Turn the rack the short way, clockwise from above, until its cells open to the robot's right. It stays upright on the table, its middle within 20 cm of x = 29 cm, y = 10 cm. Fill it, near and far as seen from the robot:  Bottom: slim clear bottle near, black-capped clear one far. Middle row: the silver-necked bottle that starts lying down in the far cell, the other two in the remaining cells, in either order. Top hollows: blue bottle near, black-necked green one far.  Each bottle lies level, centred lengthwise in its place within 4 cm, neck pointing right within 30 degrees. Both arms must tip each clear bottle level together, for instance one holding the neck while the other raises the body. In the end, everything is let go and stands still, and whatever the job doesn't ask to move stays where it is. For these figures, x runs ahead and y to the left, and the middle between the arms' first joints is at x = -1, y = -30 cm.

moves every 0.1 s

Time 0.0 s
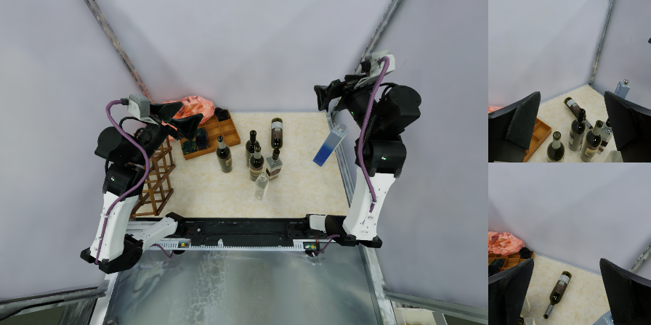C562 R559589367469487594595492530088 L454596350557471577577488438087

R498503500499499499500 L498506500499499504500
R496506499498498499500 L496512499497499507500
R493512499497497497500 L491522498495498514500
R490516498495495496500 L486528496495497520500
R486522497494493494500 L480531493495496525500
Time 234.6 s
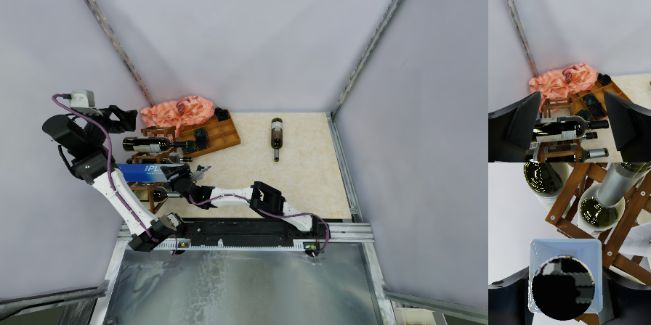C562 R405687343439513578488596475072 L390612366511498599599498489087

R500498499500499500527
R500511499501499492500
R500516498501499489500
R501519498501499487500
R501519499500499488500
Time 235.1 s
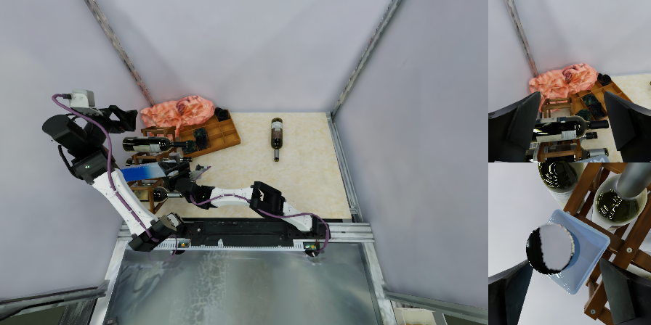C562 R405683343439508578481595475087 L390612366511498599599498489087

R501519499500499488500
R501519499500499488500
R501518498500500489500
R501517499499500491500
R502514500499500493500
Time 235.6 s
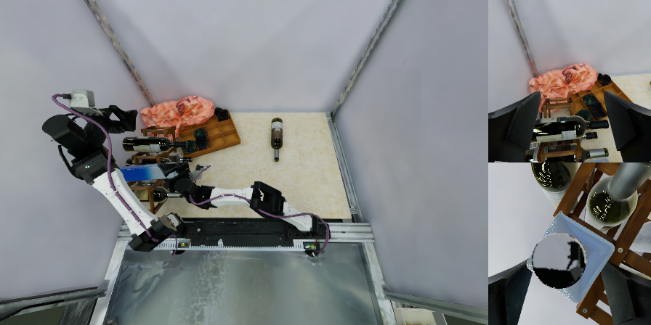C562 R404686342438512577488596475087 L390612366511498599599498489087

R502510502499501495500
R502506501500501497500
R502502501
R502499502
R502498502
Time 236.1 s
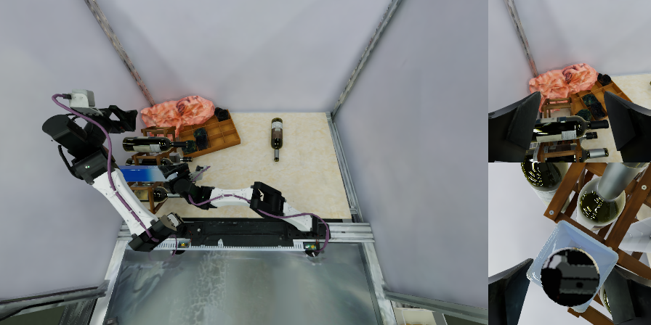C562 R404689341438515577493596475087 L390612366511498599599498489087

R502498502
R502498502
R502498502
R502498502
R502498502
R502498502
R501498502
R501498502
R501498502
R501498502
R501498502
R501498502
R501497502500501502500
R501495502
R508493498500502503500
R515492493500502504500
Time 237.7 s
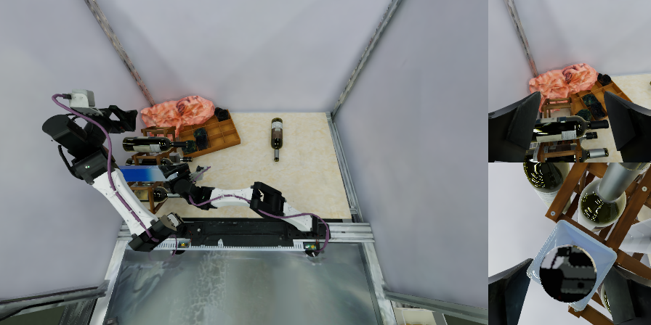C562 R406688342439515578491597475087 L390612366511498599599498489087

R526492485500501503500
R530491478
R530497470499497500500
R528504465498495497500
R525514467497492491500
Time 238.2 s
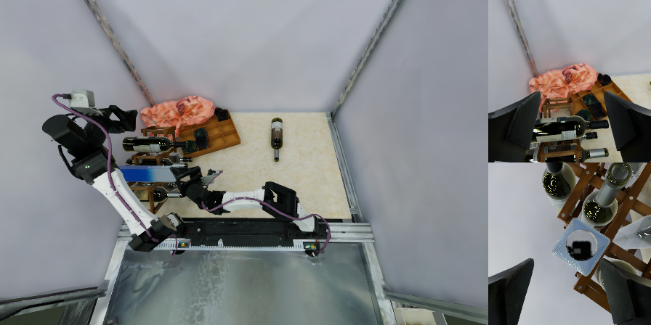C562 R420685337442514581490597477087 L390612366511498599599498489087

R523522471496489486500
R526530481495487480500
R529542487495485474500
R521548489495485473500
R523552495494484472500
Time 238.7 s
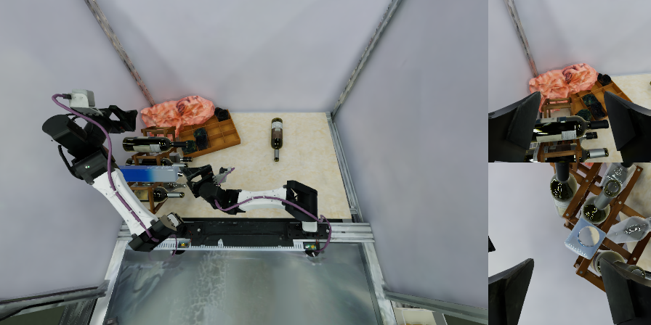C562 R434680335441519578500597476087 L390612366511498599599498489087

R525554499493484470500
R527557497493484470500
R530554500492484470500
R530553499492483470500
R530555499491483470500
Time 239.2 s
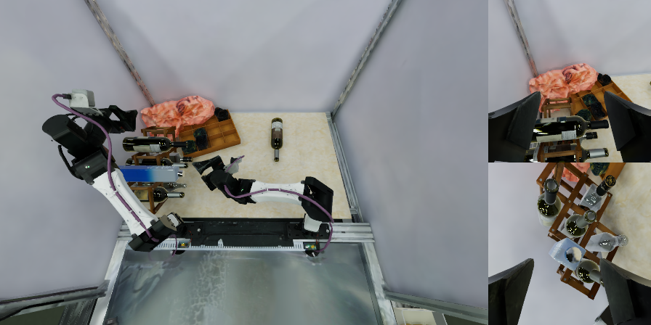C562 R447684343442533575521595475087 L390612366511498599599498489087

R532557501491483470500
R533557500490483470500
R534557500489483470500
R535555501489484471500
R535553501488484472500
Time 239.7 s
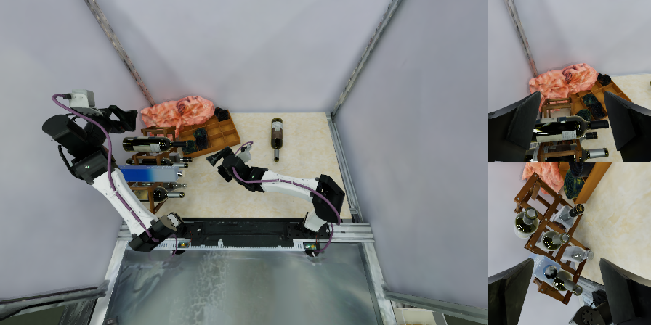C562 R461688352447545572541588475087 L390612366511498599599498489087

R536551501488484473500
R524545494488485478500
R523541494488485480500
R523537496488485481500
R528534502488486480500
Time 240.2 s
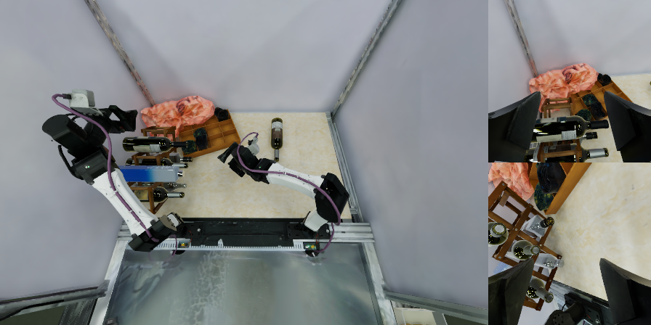C562 R475696360455560567562575475087 L390612366511498599599498489087

R522529500489488484500
R521529499489487484500
R522533498487486483500
R527534503487486482500
R521532501487489485500
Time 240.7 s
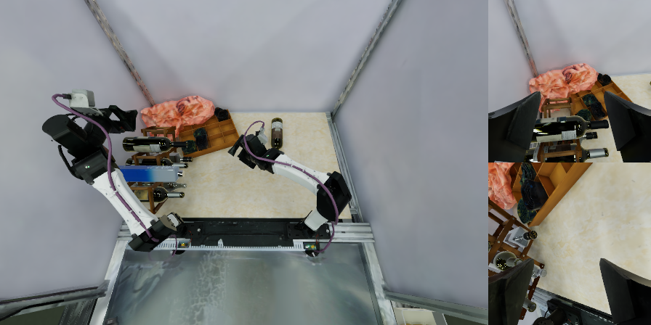C562 R488696369463565566572565477087 L390612366511498599599498489087

R520538500486488484500
R520543498484487483500
R526545504483487481500
R521544501484489484500
R521544500483489484500
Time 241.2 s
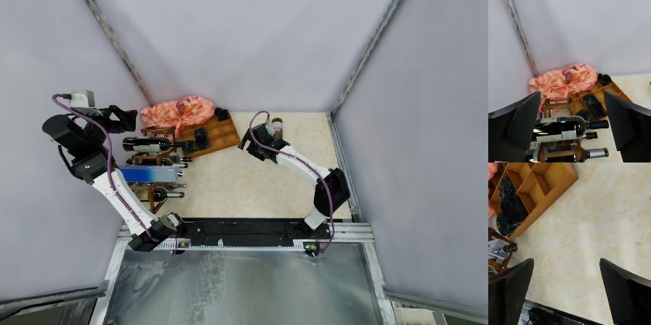C562 R500699377471571564582553478087 L390612366511498599599498489087

R520544499483488484500
R525544505483488484500
R520542501483490487500
R521543500482489487500
R520542499482488486500
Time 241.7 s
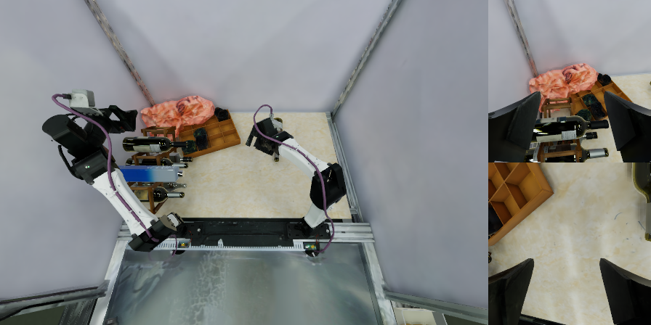C562 R511702384480577561590539480087 L390612366511498599599498489087

R525542505482488485500
R520541500483490488500
R521543499482490488500
R521543499482490488500
R526542506482490486500
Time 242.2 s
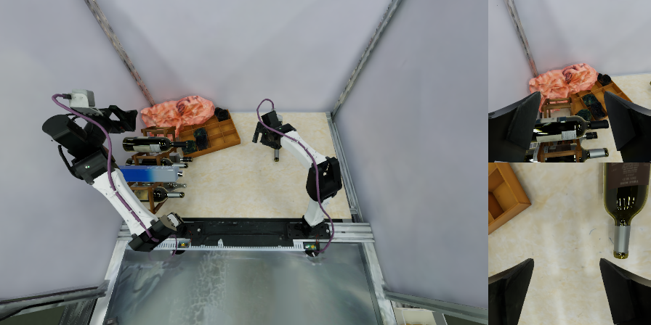C562 R521705392488581558595526483087 L390612366511498599599498489087

R521541502483492489500
R522542502483492489500
R522543501482492489500
R524542506483493489500
R520541502483494491500
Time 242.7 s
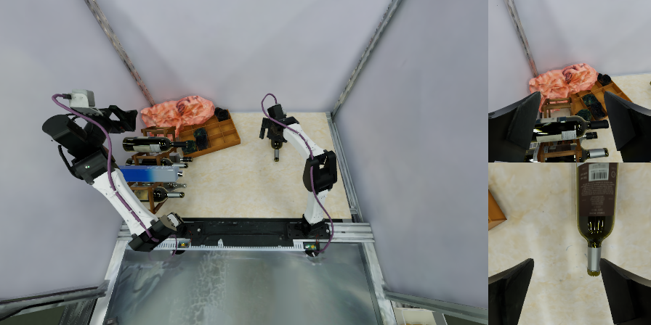C562 R532708401497583556598513485087 L390612366511498599599498489087

R517542497483495492500
R511540494483494494500
R508538496484495495500
R508539495484496496500
R507539493484496497500
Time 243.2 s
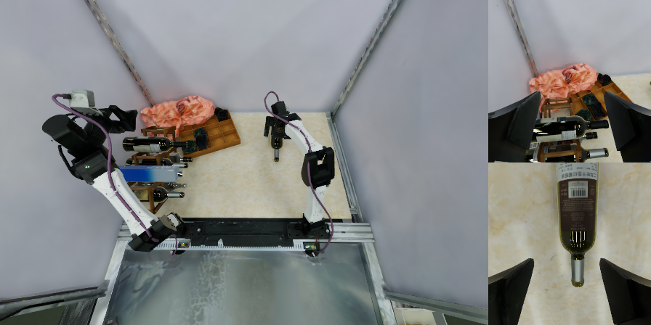C562 R539711406503584554599505486087 L390612366511498599599498489087

R503538489484496498500
R501537489485496499500
R500536489485497499500
R500537490485497499500
R501537492485498499500
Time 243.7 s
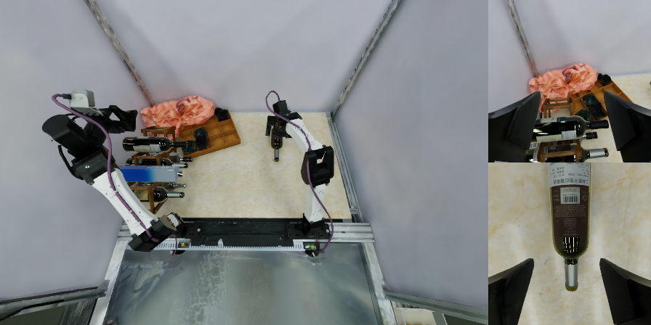C562 R541711408505584554599503487087 L390612366511498599599498489087

R500538490485498500500
R498537487484497500500
R496536485484497501500
R494535485485497501500
R494536484485497501500
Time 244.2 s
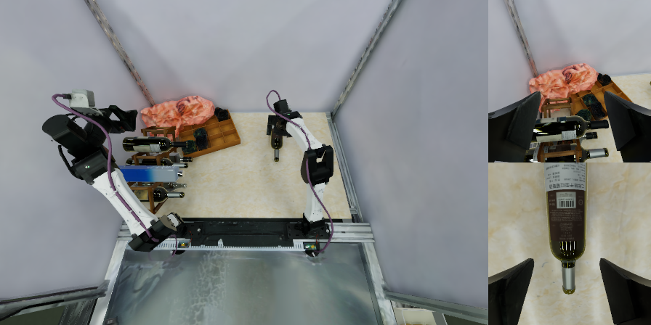C562 R543712409506584554599502487087 L390612366511498599599498489087

R494536484485497501500
R494534484485497501500
R494527486488498502500
R495516489492498502500
R497505493496499502500
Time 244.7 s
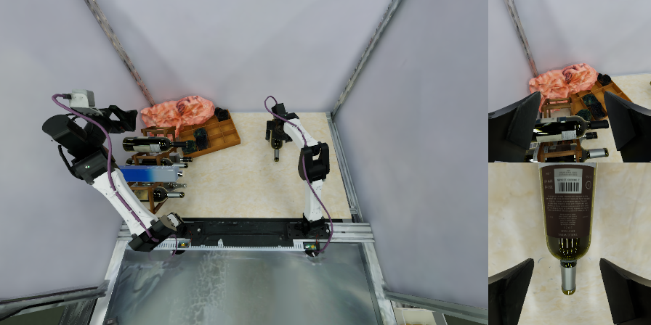C562 R542721406505590543599500489087 L390612366511498599599498489087

R498499498
R499498500
R500498501
R500498502
R501498502
R500498502
R500498502
R501498502
R501498502
R500498502
R501506506
R501513510502500500500
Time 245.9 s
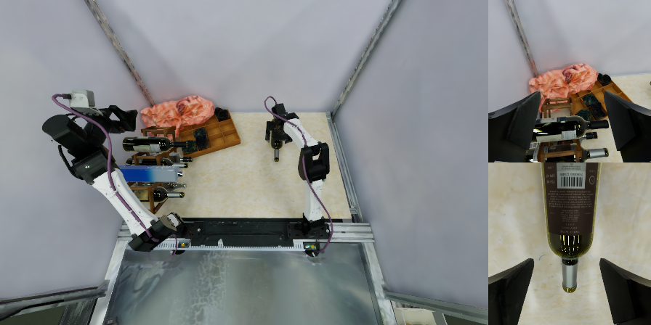C562 R541721405503591542599502489087 L390612366511498599599498489087

R501524515
R502535518502500500500
R503545516
R504548514
R504544508498499499500
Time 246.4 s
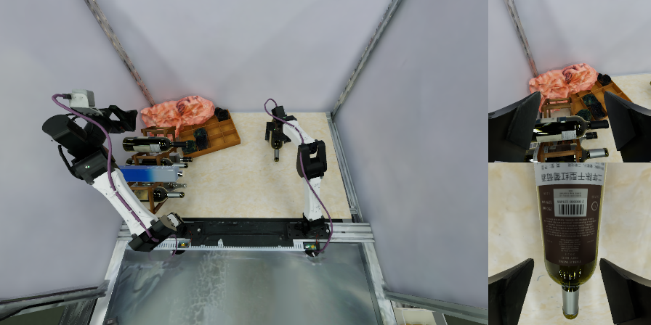C562 R542730411503590544599502488087 L390612366511498599599498489087

R504540504497499499500
R503529500497499499500
R502521497
R501516496
R501514495
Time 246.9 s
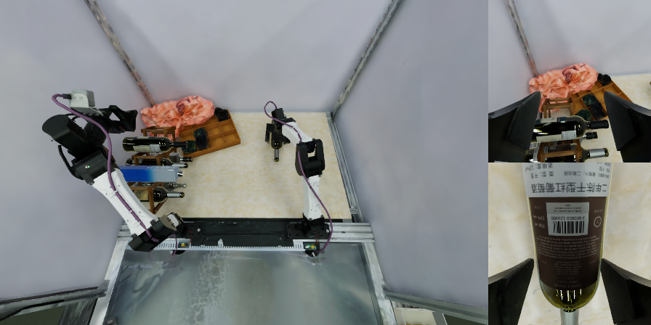C562 R542735413504590544599502488087 L390612366511498599599498489087

R501515495497499499460
R502515494497499499460
R501514494497499499460
R501514494497499500460
R501513494497499500460
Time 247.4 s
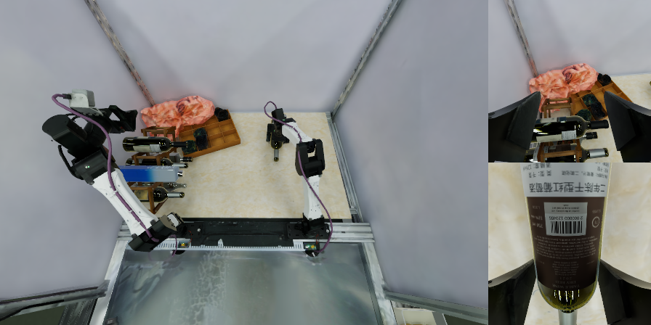C562 R542735413504589545599502489075 L390612366511498599599498489087

R501513494497499500460
R498498497499501502490
R495484500501502504490
R490479494497504509490
R486474488494507513490
R481467484491509517490
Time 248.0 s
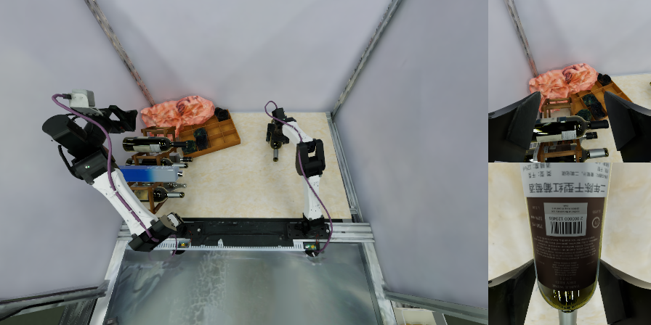C562 R541735412500591542599506486075 L390612366511498599599498489087

R477462482490510519490
R474458481490511520490
R472457482490512521490
R472456483491512522490
R471455484491513522490
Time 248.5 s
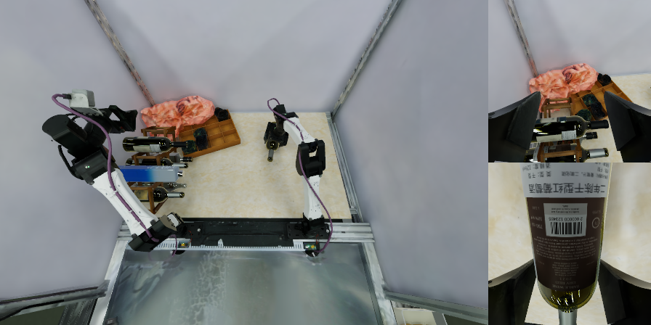C562 R534729404487595528594521473075 L390612366511498599599498489087

R471454485491513522490
R470452484490513522490
R469451483489513522490
R469450484489512523490
R468450485490512523490
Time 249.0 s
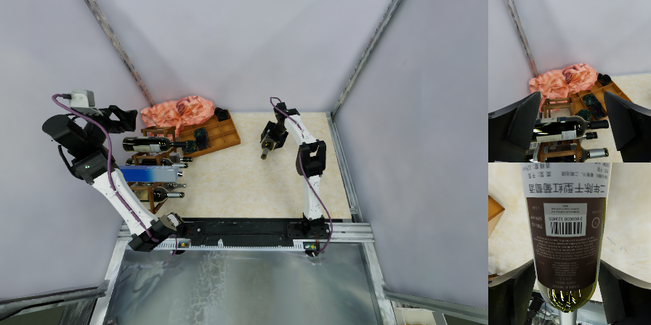C562 R526722398472595516583533456075 L390612366511498599599498489087

R468451486490512523490
R468451486489512523490
R468448485488512523490
R468446483487512523490
R468445483487512524490
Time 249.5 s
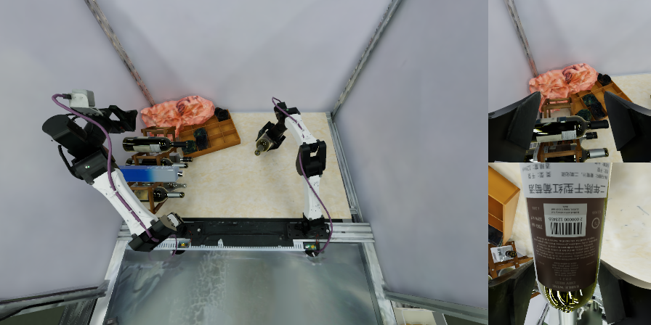C562 R519716393457590507570538439075 L390612366511498599599498489087

R468444483487512524490
R468443482486511524490
R468442480485510524490
R468441479485510524490
R468441478484510525490
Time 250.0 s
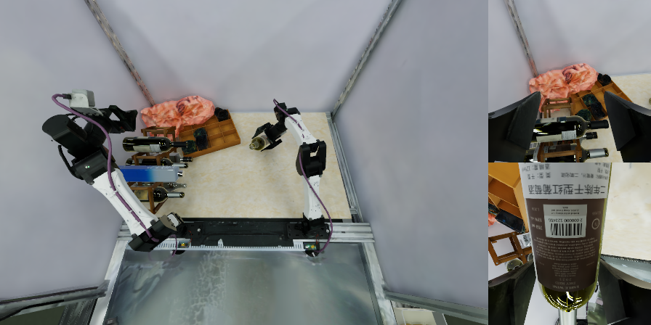C562 R512711390443582500553537424075 L390612366511498599599498489087

R469440478484509525490
R471439479484509525490
R471438480484509525490
R471438480484508525490
R471438480484507525490
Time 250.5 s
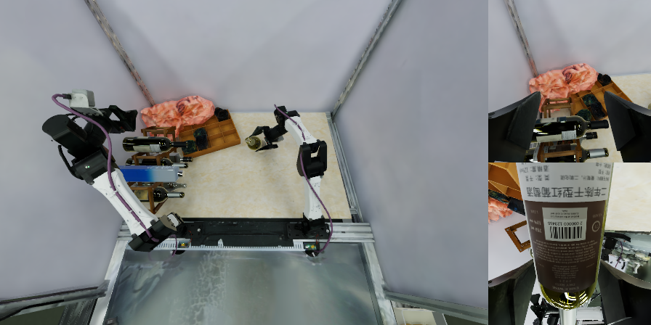C562 R506707387430571494536528411075 L390612366511498599599498489087

R471439481484506525490
R471439481484506525490
R472441481484505526490
R473443482484504526490
R476448482484503525490
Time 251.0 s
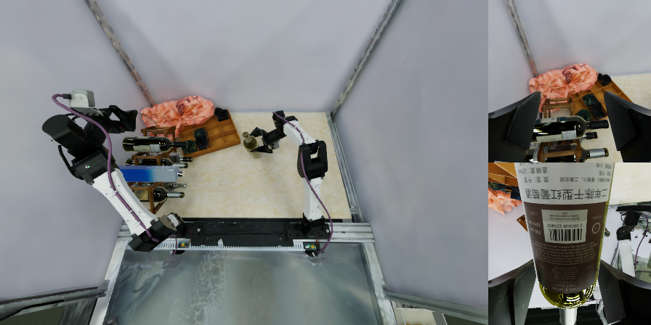C562 R500705384418557490522514404075 L390612366511498599599498489087

R478452482485502524490
R481459481487501521490
R484465481489499518490
R487471484493498513490
R489478487495498509490
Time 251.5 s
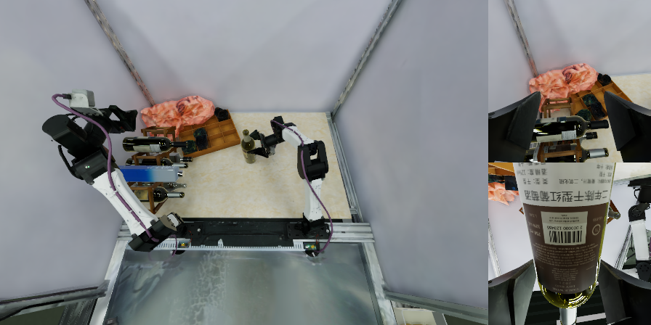C562 R496704382411543487516504401075 L390612366511498599599498489087

R491483488496498505490
R492488488496498503490
R493491489497499501490
R493494489496499500490
R494496489496499499490
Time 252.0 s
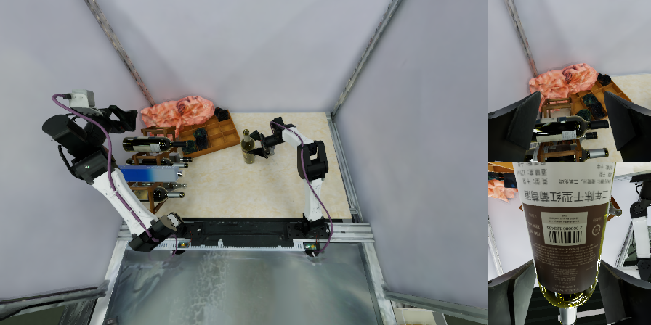C562 R496704382410541487516504401075 L390612366511498599599498489087

R494499489496499497490
R495501489496499497490
R495503489496499496490
R495505488495499496490
R495505489495499496490
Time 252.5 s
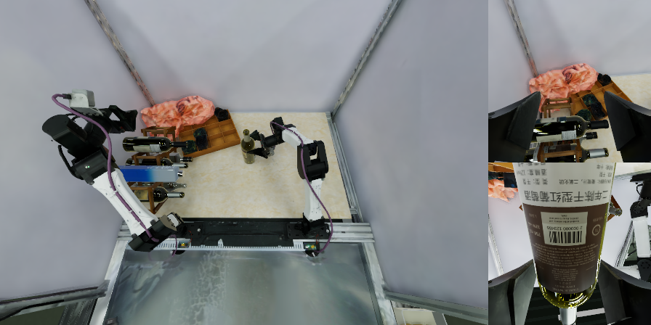C562 R496704382409540487516503401075 L390612366511498599599498489087

R495505489495499495490
R495505489495499495490
R495505489495499495490
R495504489496499495490
R495505489496499495490
R495504489496499496490
R496504490496499496490
R498504493496500497490
R501504497496501497490
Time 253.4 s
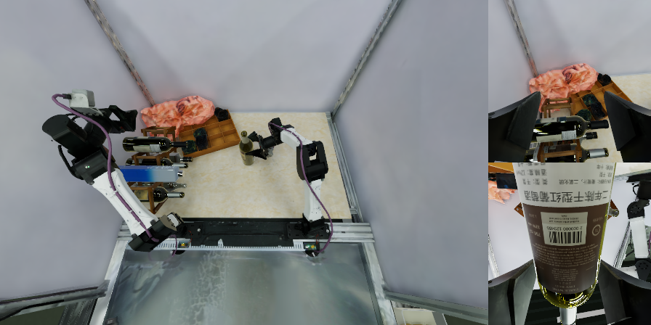C562 R494704379410542485518503402075 L390612366511498599599498489087

R503504499496501498490
R503503500497501498490
R503503500498501498490
R503503500
R502503501
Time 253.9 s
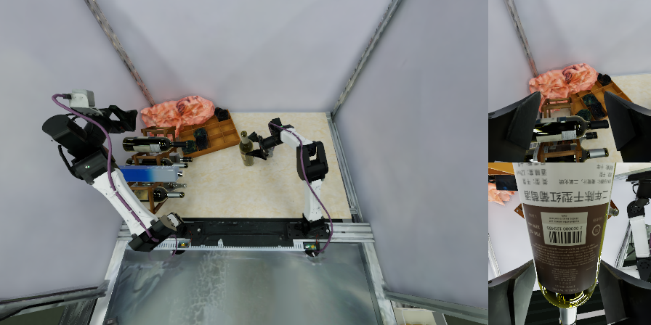C562 R494704379411542485517501402075 L390612366511498599599498489087

R502503501
R502503501
R502503501
R502503501
R502503501
R501503501
R501503500
R501503500
R501503500
R500503500
R500503501
R500502501
R500502501
R500502501
R500502501
R501503501499500501490
R503503502499500502490
R504503502498499504490
R505503502497499505490
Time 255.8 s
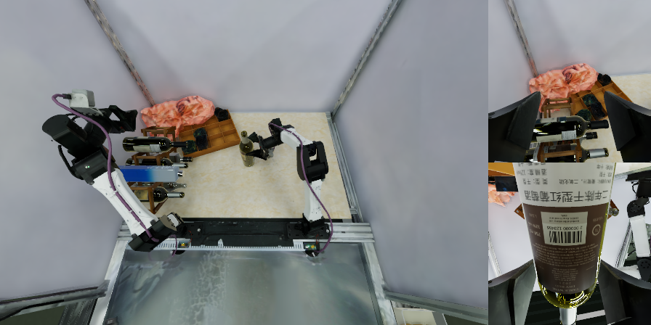C562 R494704378411542484517500401075 L390612366511498599599498489087

R507504503497499506490
R507504504497499508490
R506505505497499508490
R505506505497499507490
R503506504498499506490
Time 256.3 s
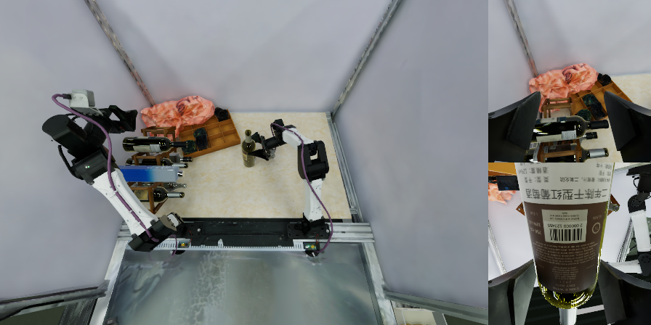C562 R497705379409539484516497401075 L390612366511498599599498489087

R501505504499499505490
R499505503499499504514
R499505503499499504513
R499505503499499504512
R497494504502498509500
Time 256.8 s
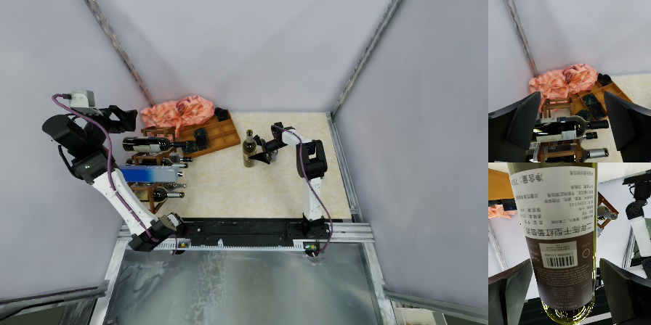C562 R498713378412544481515489402087 L390612366511498599599498489087

R496479506506498512500
R496472506507498513500
R496471506507498512500
R496473506506499512500
R497478503504499510500
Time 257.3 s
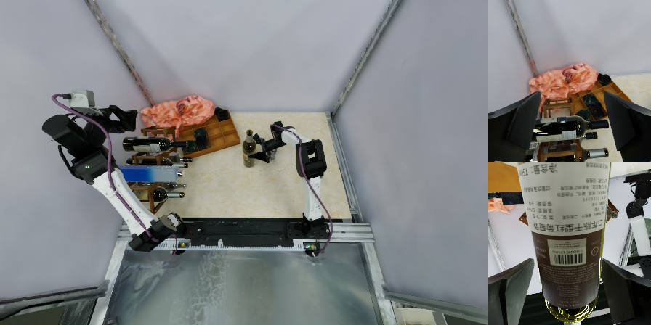C562 R497710380410541482517495402087 L390612366511498599599498489087

R498484501502499508500
R499488499500500505500
R500491499500500503500
R500494499
R501496499
